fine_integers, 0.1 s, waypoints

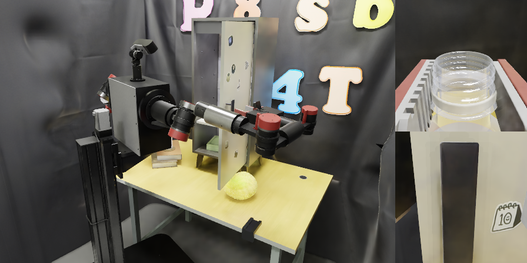R 325 -342 556, -15 99 7, 99 15 0, 69. L 391 437 268, 97 26 1, 26 -97 0, 27. Camera -550 -1216 902, 55 76 -34, 81 -59 0
32514,-34157,55610,-10508,-12217,-11198,6901,39115,43736,26805,-20731,-2728,-20898,2720

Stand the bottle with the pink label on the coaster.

32508,-34168,55579,-10528,-12164,-11218,7000,39069,43730,26781,-20862,-2681,-20814,5562
